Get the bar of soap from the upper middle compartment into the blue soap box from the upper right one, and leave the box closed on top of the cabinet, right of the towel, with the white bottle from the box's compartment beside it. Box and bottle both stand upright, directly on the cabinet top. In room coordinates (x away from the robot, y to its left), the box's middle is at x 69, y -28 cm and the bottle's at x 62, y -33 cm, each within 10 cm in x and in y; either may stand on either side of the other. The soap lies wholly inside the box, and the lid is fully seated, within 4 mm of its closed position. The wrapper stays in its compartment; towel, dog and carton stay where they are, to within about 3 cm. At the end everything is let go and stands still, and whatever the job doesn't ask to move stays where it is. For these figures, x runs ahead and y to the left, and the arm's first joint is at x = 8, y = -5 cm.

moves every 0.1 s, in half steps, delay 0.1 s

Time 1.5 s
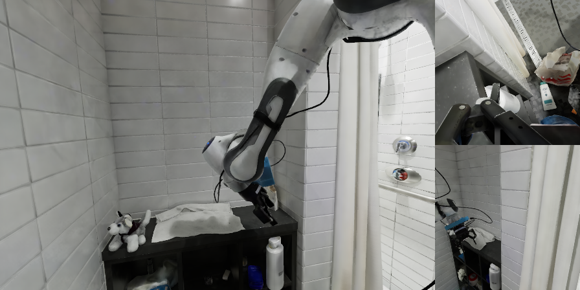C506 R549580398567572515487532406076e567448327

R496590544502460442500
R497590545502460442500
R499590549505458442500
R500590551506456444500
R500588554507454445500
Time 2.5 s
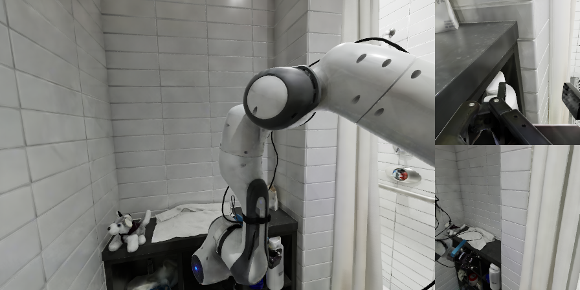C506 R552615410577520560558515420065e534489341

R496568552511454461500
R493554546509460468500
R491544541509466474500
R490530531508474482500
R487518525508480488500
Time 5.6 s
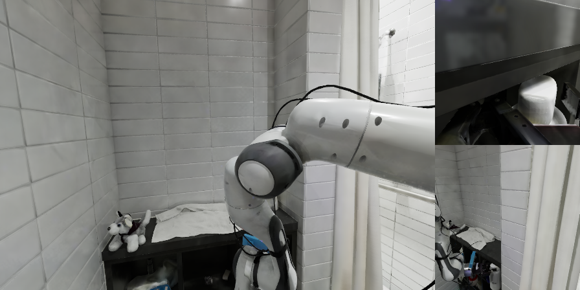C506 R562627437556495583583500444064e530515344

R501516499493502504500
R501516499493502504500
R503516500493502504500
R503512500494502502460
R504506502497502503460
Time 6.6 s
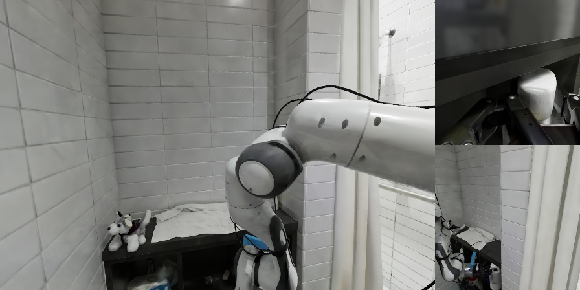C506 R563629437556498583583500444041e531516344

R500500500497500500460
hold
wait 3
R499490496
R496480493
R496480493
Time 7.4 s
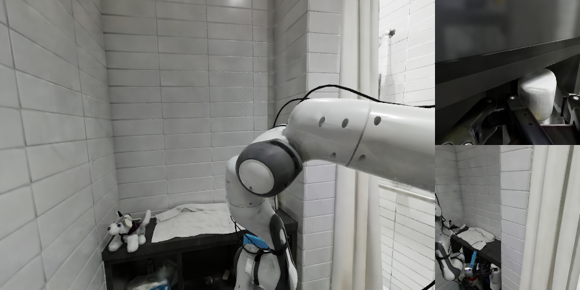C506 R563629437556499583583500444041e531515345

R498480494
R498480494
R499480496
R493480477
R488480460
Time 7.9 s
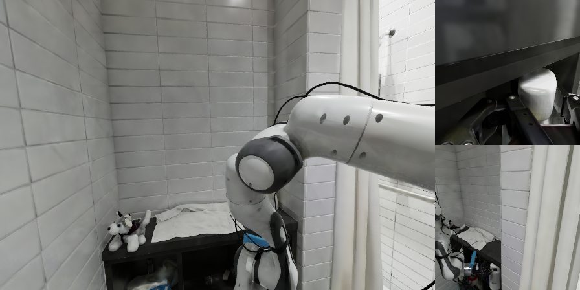C506 R563629436556501583583499444040e531513344

R479480419506500498490
R471480384507500496490
R470472358509502498490
R471464347511502498462
R477422378511502498462
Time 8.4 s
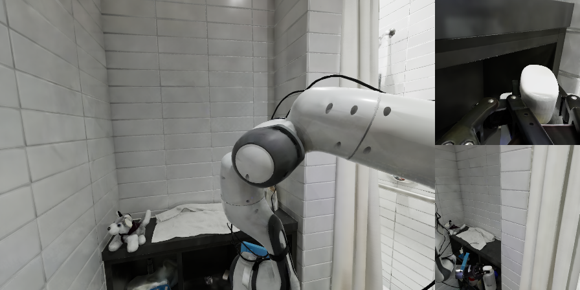C506 R557629420555503583583497445038e528508339

R488378417514502498462
R497322460514504498490
R502280485513508499490
R506254492511508501490
R505242493507508499490
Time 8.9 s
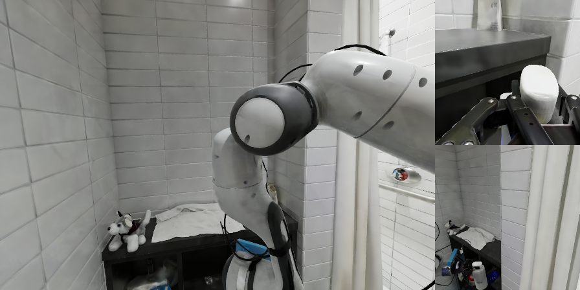C506 R551611408553501585585498447038e527492330

R503242489506506498490
R502244485506504498490
R499252484506504498490
R497258484506502498490
R506292500
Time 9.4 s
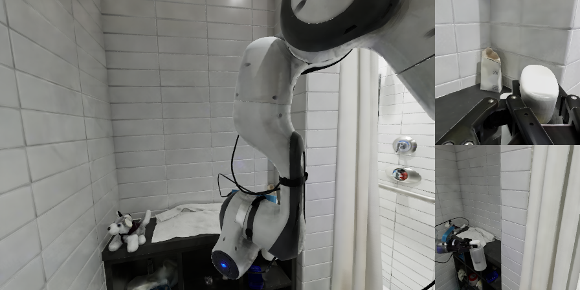C506 R550569409555500583583499445037e545459321

R516322515
R545382556
R567430590506502498490
R588478626504504496490
R598508649
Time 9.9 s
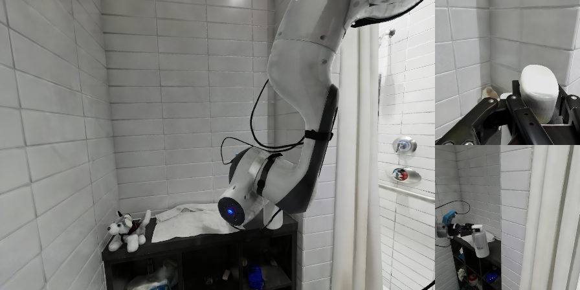C506 R556545415555500584584500445037e564444315

R593516653503504497490
R580518653507502499490
R551512629510502499490
R528508606511500501490
R503500572511500501490
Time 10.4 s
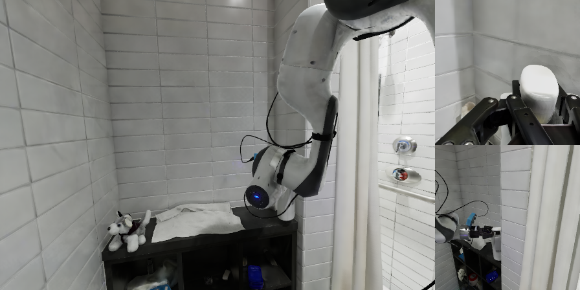C506 R575550437556502583583497444037e566446324

R490494552511500501490
R486486539511500501490
R488484535511500501490
R488482532511500501490
R488482532511500501490
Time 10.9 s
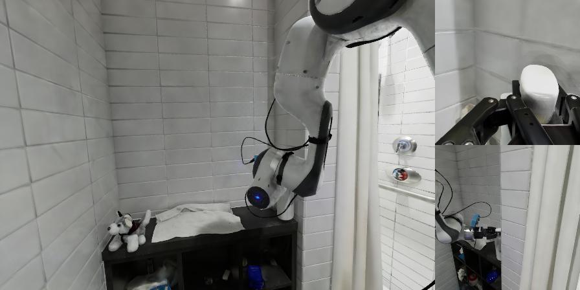C506 R576552441556502583583497444037e564449327

R491484529510500499490
R493488519507500499490
R495492510
R497496500
R499496496
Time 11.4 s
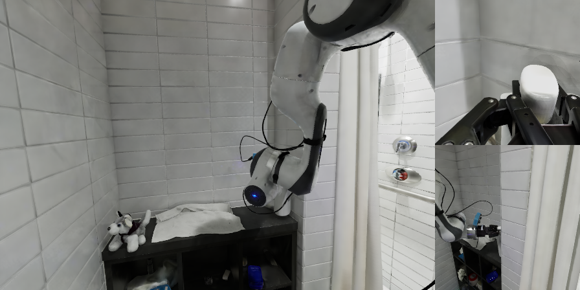C506 R575550446556499583583500444037e562450329

R500496494
R502494493
R503496495
R503498495
R503498495
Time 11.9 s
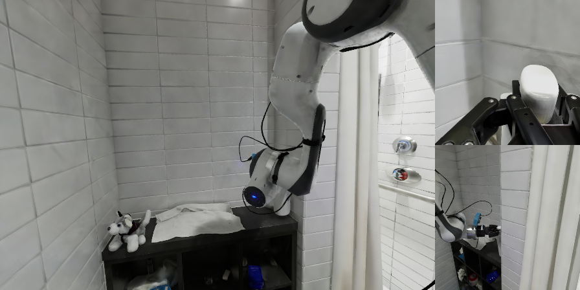C506 R574550446556498583583500444037e561451329

R503500495
R503500495
R503500495
R502498496
R502498496
R500496497
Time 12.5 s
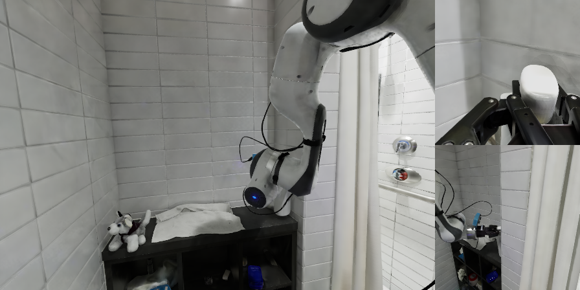C506 R575550445556498583583499444037e561451329

R500496497
R500506497497502503490
R501516499496502504490
R501528499494502505490
R500540500491502508490
R500546500488502508490
R499552501487502509490
R501544504490502506490
R502538506493502507490
R505530506494504505490
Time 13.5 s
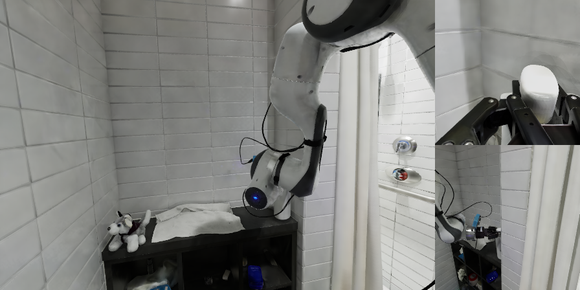C506 R574553444555502584584499445037e561451329

R504528507494504505490
R504526507494504505490
R502526506494504505490
R501518507496504504528
R500506508497502503528
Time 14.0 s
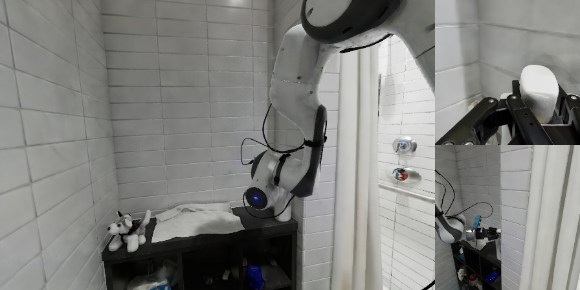C506 R575555444556504583583500444037e561451329

R495502507499500501528
R497506503497500500520
R488510481496500498512
R478512463
R455512425
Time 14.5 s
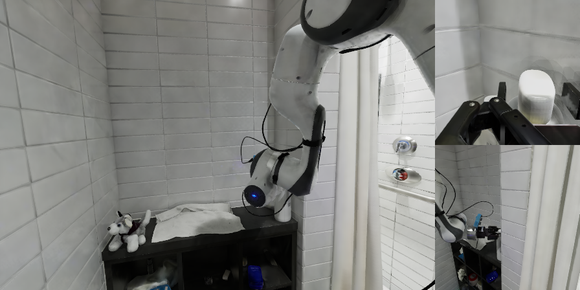C506 R574554445556504583583501444065e561451329

R434508393
R420514368495498497500
R416520358495494497500
R436556383492488497500
R457590410489482497500
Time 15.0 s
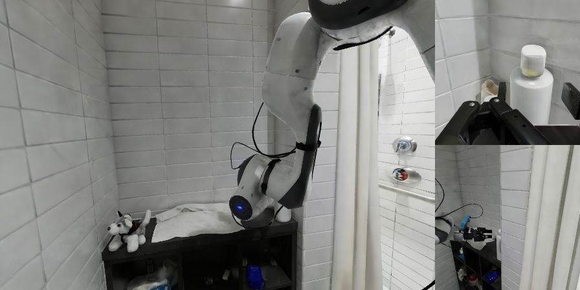C506 R560558429555506584584501445065e558450324

R478632442486474499505
R485666462484468501505
R482694476482462500505
R480708480480460502500
R478714482480460502500
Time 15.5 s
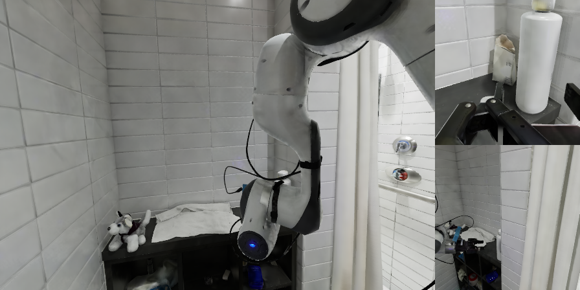C506 R554580419540513591592498460071e549458326

R474716486479460503500
R472718487479460503505
R474720486477462502505
R475722484477462502506
R477724483477462502500
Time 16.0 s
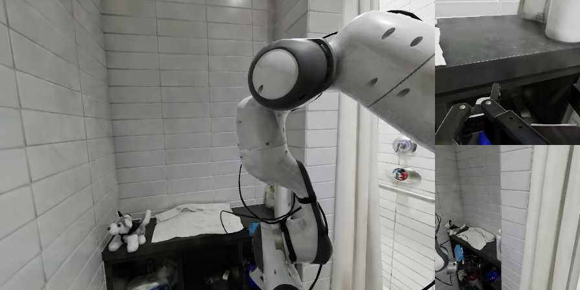C506 R549614416516524596599497484078e535480335

R480724483476462503500
R481722482476462503500
R483704493479466503500
R484688503480468502500
R486648523484476501505
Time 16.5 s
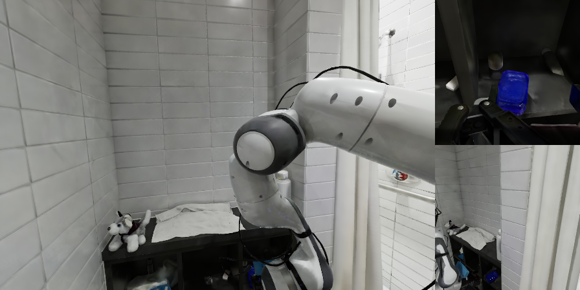C506 R543648414493534594600499508080e530506342

R489616539487482501505
R493582555489488499500
R494562562490492498500
R496546565489494497500
R498538564490494495500
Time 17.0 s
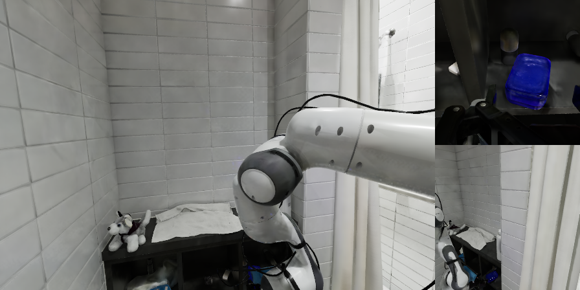C506 R539662424485537592599501516085e532521346

R500534554490494495500e509532508
R503534543492496494500e507532505
R504536520491494492500
R507538502492494494500
R512536489492494494500
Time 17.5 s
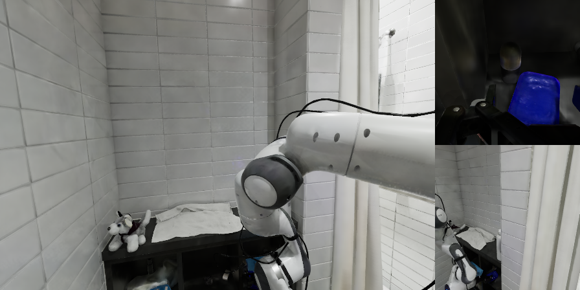C506 R537662436484537592599502516085e535523349

R515536484492494494500
R515532484491496492500
R514530485492496494500
R511524488493496495500
R506516492496496496500
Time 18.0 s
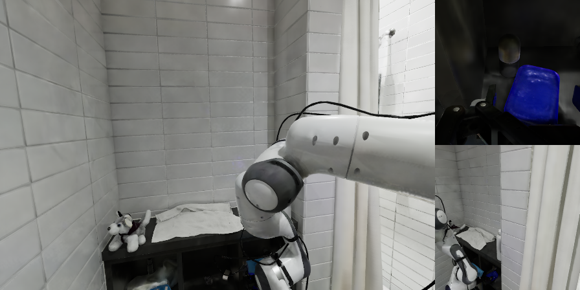C506 R538665435484539591599501517085e535525349

R502508496
hold
R496498498
R496496498
R497496497
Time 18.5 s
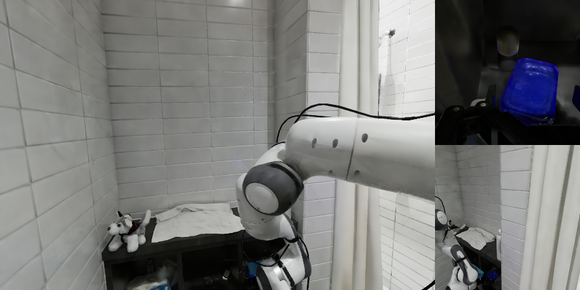C506 R539667434483541590598500518085e535526349

hold
hold
hold
R504498499
R504498499
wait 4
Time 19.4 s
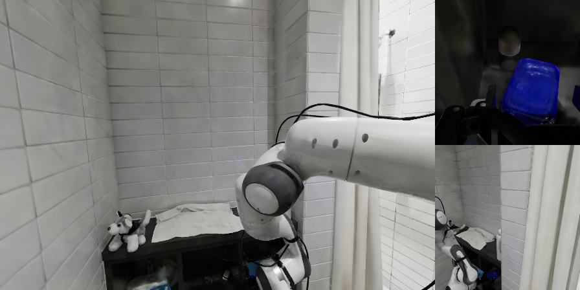C506 R538667434483541590598499519085e535526348

hold
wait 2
R498494504496494501476
R497492508492488500476
R495492515486478496460
R492490521482472495460e495486497
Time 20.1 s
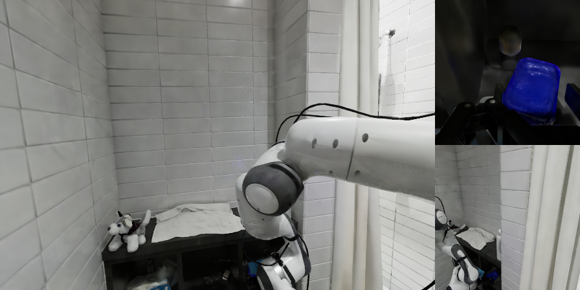C506 R538667435480543588597499522067e535526348

R492500521483478496460e492502491
R489510518489484497467
R482524510493490498476
R480536507496494501485
R485536508497494500494e497544487
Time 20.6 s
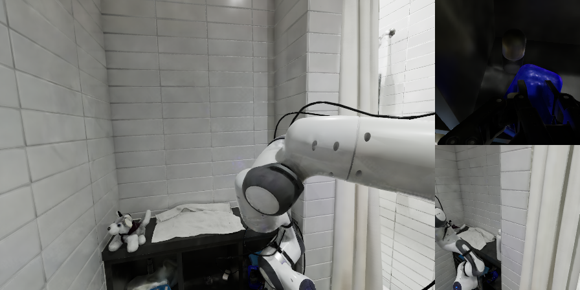C506 R538666438473549583595499532022e534525348

R490532506e497540487
R491526505
R491520502
R505518506
R524514508
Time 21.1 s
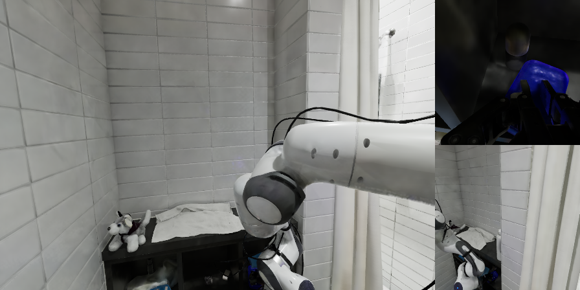C506 R538668439471550582594500533019e534528347

R541514507
R553514506e502528496
R561514505e503530495
R564514502
R561514496
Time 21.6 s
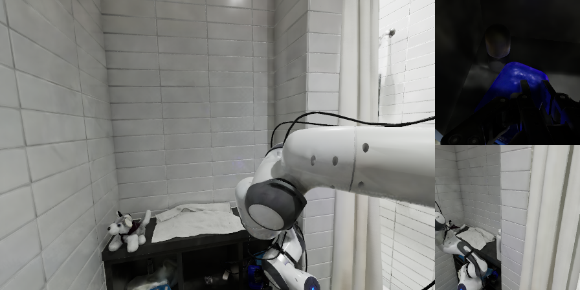C506 R545668442472550582594500533019e534531346

R561514494
R559514491
R553514490
R532512488
R513506491500494503500
